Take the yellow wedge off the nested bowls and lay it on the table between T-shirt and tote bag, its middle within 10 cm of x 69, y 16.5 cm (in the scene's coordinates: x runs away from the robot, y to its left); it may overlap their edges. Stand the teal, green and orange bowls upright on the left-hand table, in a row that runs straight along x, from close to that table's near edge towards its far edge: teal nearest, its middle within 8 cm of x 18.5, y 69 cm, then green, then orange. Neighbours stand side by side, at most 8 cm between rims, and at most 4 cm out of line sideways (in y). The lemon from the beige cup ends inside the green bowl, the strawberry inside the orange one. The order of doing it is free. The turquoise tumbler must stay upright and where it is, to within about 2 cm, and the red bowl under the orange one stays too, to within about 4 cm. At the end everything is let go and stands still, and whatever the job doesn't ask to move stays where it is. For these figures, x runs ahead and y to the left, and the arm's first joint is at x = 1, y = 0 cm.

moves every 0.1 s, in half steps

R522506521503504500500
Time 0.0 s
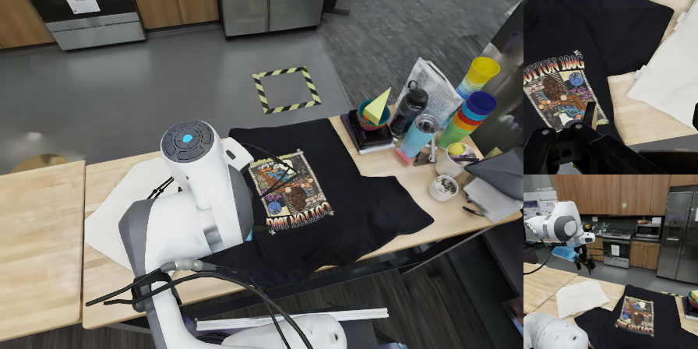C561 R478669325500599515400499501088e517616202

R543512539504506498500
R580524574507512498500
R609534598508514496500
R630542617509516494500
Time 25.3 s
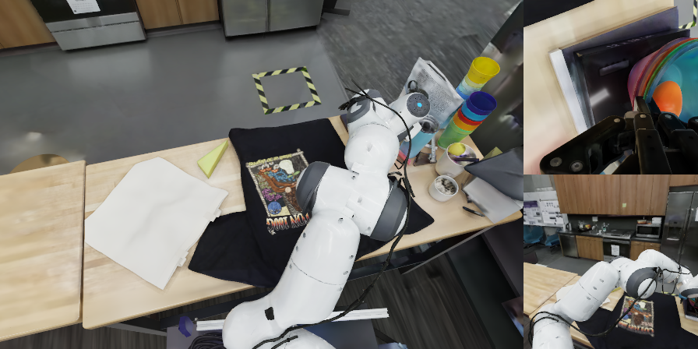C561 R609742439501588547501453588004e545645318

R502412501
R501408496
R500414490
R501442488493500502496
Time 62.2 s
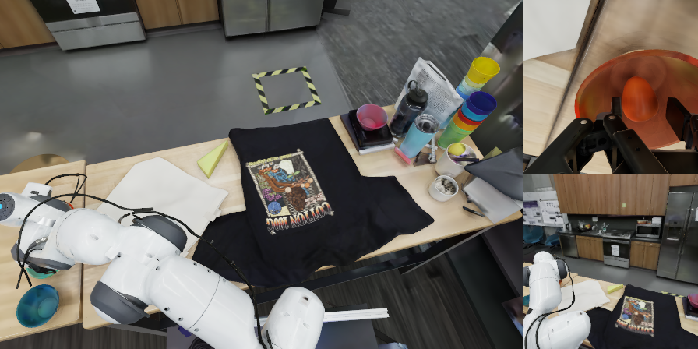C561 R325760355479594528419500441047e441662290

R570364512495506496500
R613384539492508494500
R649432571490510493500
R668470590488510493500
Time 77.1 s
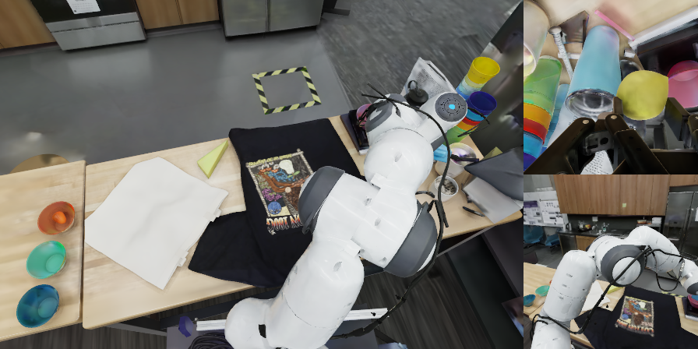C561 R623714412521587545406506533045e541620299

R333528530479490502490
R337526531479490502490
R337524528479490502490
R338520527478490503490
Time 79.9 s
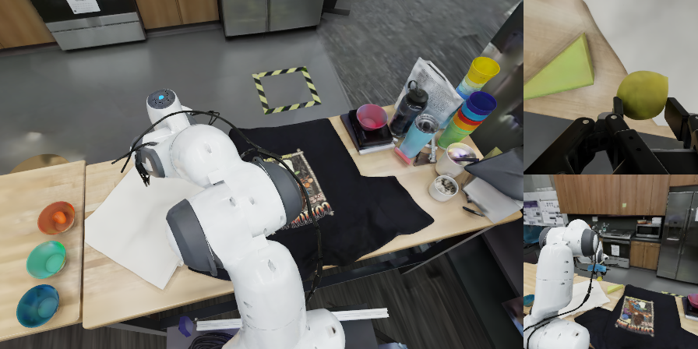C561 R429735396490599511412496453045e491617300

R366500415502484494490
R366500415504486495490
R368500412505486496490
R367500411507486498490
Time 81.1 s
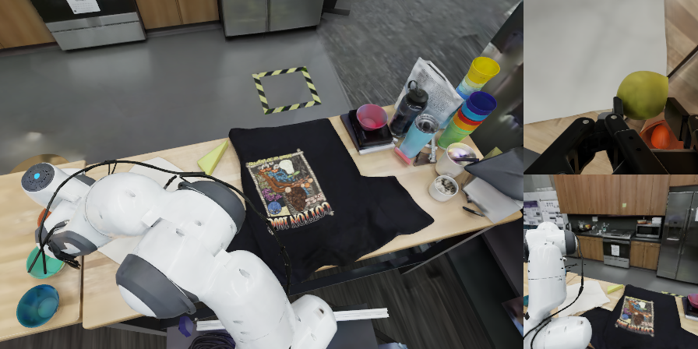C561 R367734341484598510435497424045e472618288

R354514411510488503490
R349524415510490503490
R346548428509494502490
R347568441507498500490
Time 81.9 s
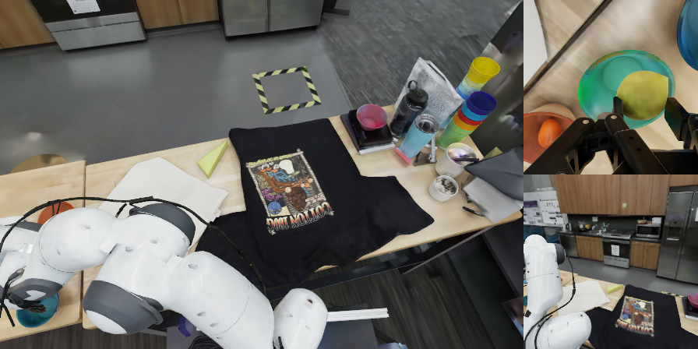C561 R333745313478597509446496416045e453634285

R476520542509510494490
R486508542509510494490
R493506537509510494490
R495506534509510494490
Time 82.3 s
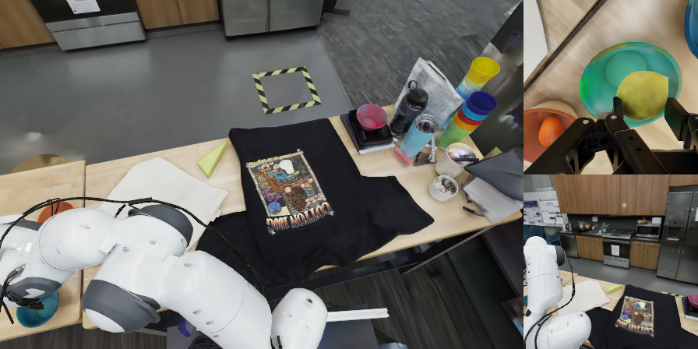C561 R331746316479597511445497417045e451636286

R493508527508508496490
R490506517506506499490
R490502510
R494498505
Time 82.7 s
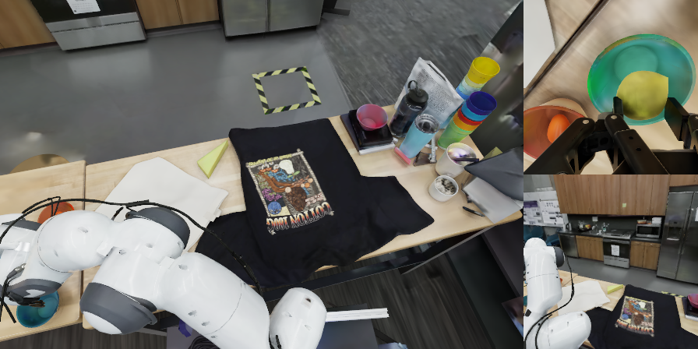C561 R330747318481597514442500418045e449638285

R499496502
R502496501
R504498498
R504498498
R504498498
R504498498
R504498498
R504498498
R504498498
R504498498
R504498498
R504498498
R504498498
R504498498
R504498498
R501520498
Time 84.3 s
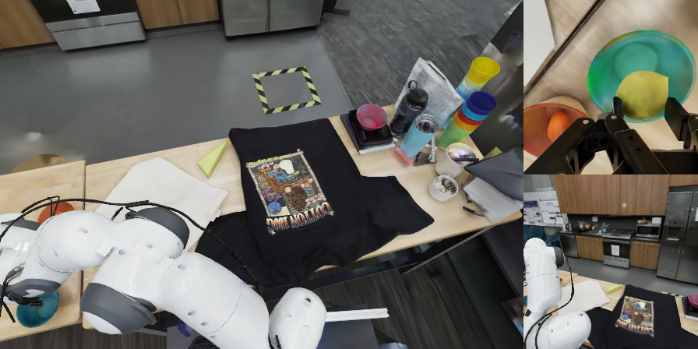C561 R330747319481597514442500418045e449639285

R497542500
R490566503
R481588508
R474588511
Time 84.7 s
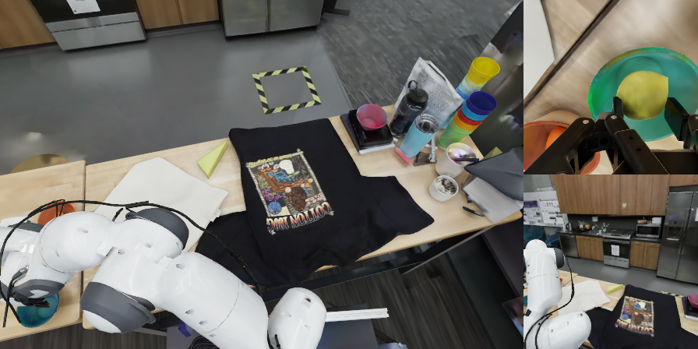C561 R332754318483598513443501418045e448641286

R465580514
R463554513501502506490
R462530511502502507490
R464514511502502507490
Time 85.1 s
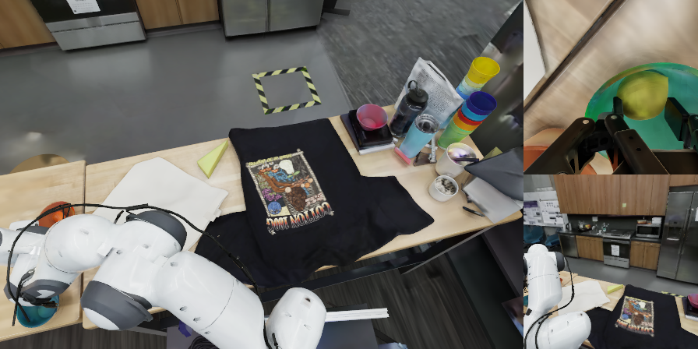C561 R331761319483598513443501418045e446646287

R467508511502502507490
R471508509502500507490
R474510508
R477512508
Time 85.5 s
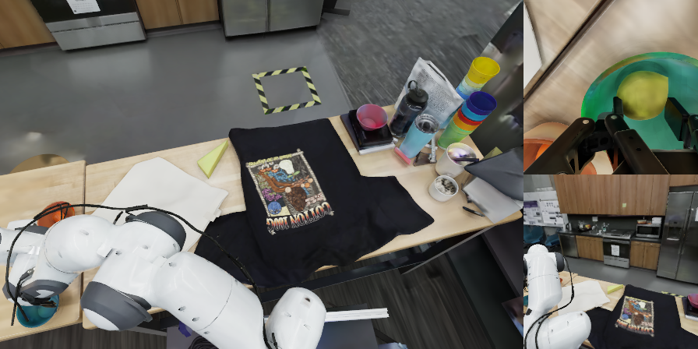C561 R330761319482597513443500418045e445647287

R484512505
R489508504
R494502501
hold
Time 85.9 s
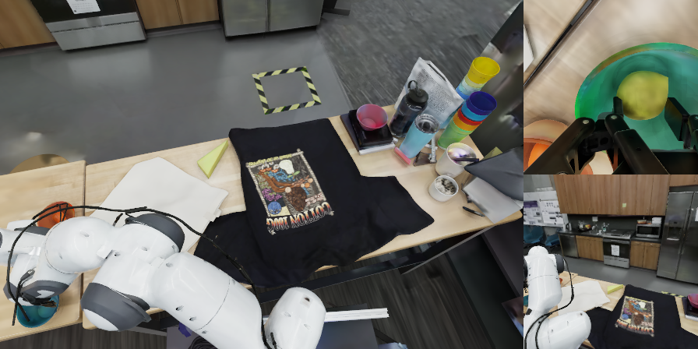C561 R327762320480597514443500418045e444650287

hold
R503498500
R504498501
R503498500
R503498500
R504498501
R504498501
R504498501
R503498500
R503498500
R503498500
R503498500
R503498500
R503498500
R503498500501500498514
R503498500501500498513
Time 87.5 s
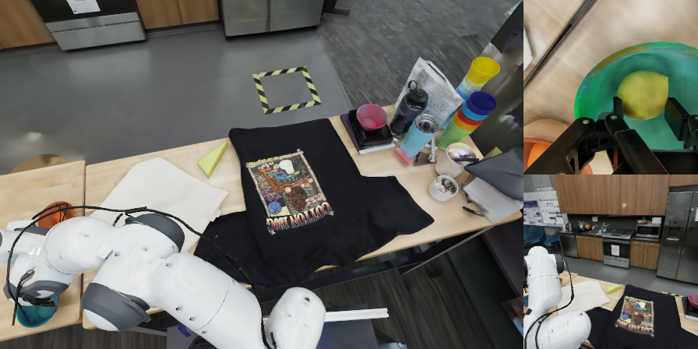C561 R327762320480597514443500418048e444650287

R503498500501500498513
R504498498501500498506
R504498498
R504498498
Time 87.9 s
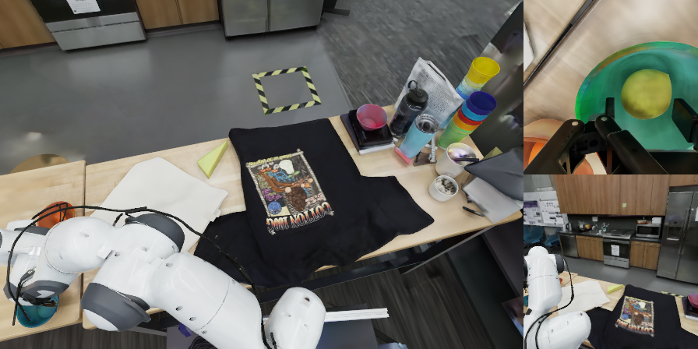C561 R327762320480597514443500418058e444650287

R504498498
R504498498
R504500498
R504500498
R506500499
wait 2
R505480496
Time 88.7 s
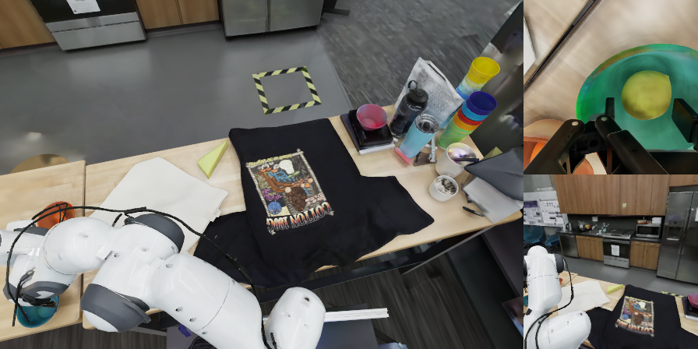C561 R328762320481597514443501418058e444649286

R508462493
R516424489
R524392485
R532370484497500500531
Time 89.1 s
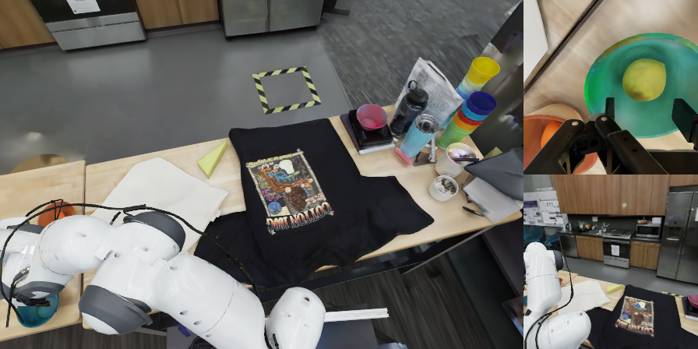C561 R329752320481597516443503418060e447643285

R536358482494500501531
R537380480493500500527
R533404482493500500518
R523448482492498501509
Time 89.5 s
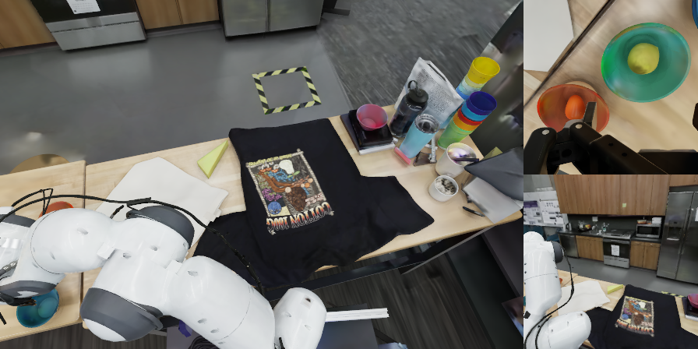C561 R333733320481597518441504419089e454631282

R512480481490498500500
R505502484490496500500
R496508485490496503500
R492506487490496503500
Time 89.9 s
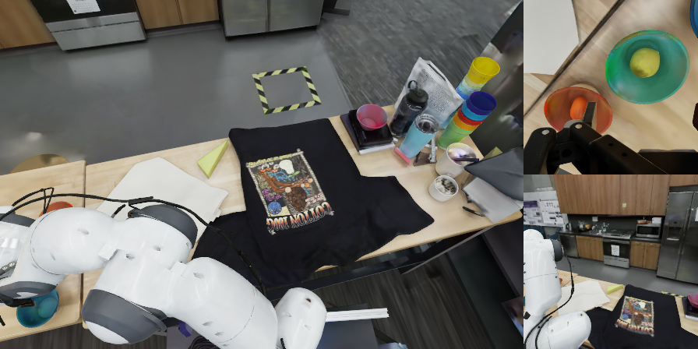C561 R335732319483597518441504420089e455628282

R490502487490496503500
R489500492492496504500
R490500497495496504500
R490502500
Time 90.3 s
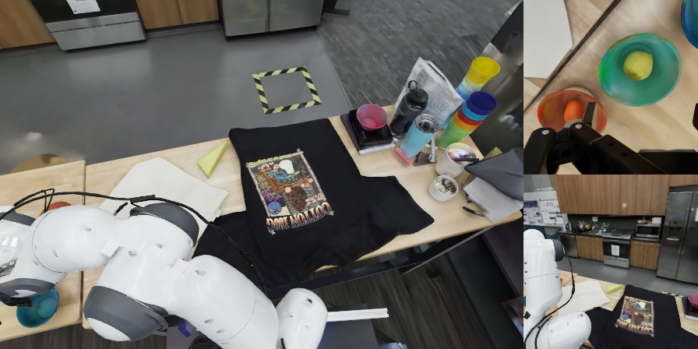C561 R335732318482597514442501419089e456628283

R490504500
R490504500
R490504500
R492504501
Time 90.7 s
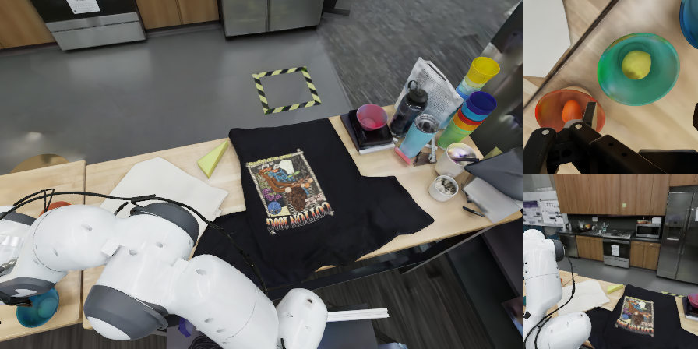C561 R335732317481597513442500418089e456629283

R493504502
R496502502
R496500502
R498498503
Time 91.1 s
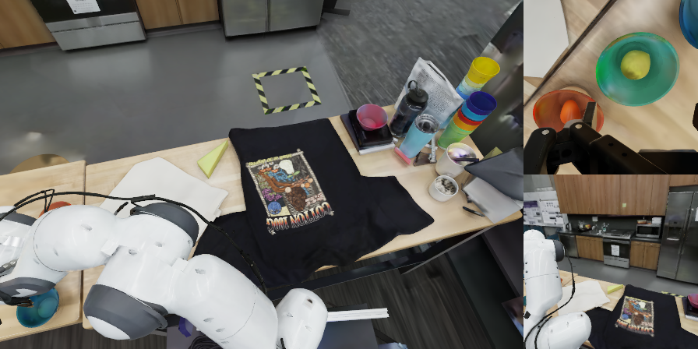C561 R334732317481597513442500418089e456629283

R498498503
hold
hold
hold
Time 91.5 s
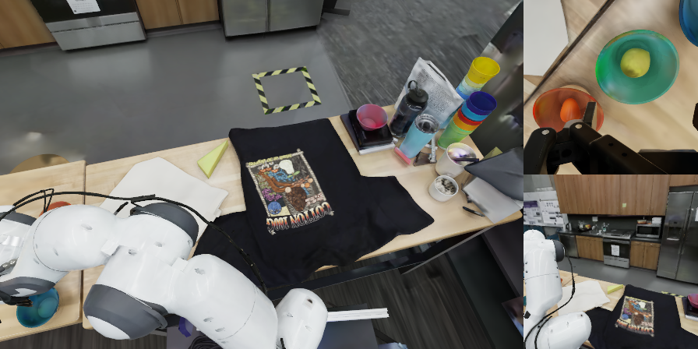C561 R334732317480597513442499418089e456629283

hold
hold
hold
hold
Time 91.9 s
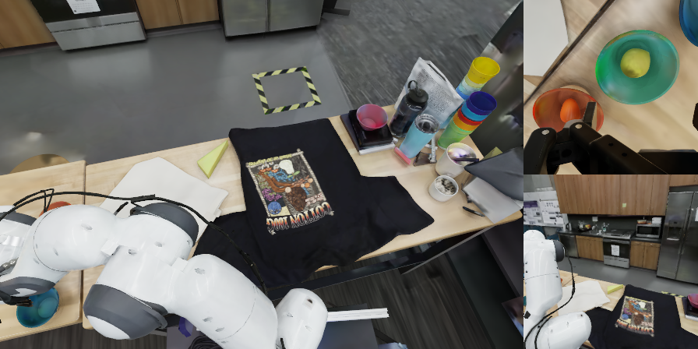C561 R334732317480597513442499418089e456629283

hold
hold
hold
hold
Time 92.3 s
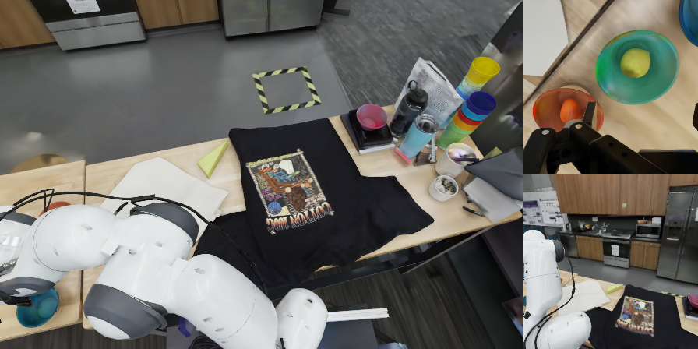C561 R334732317480597513442499418089e456629283

hold
hold
hold
hold
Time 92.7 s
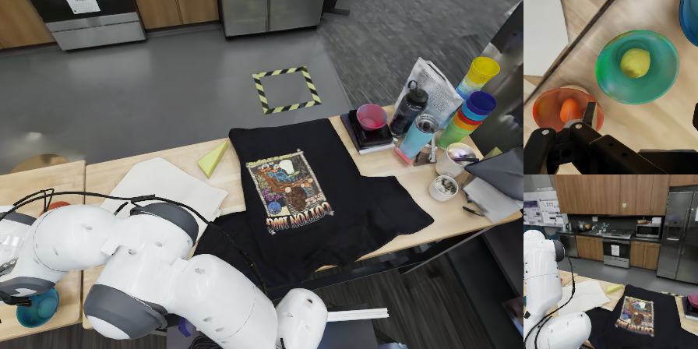C561 R334732317480597513442499418089e456629283

done
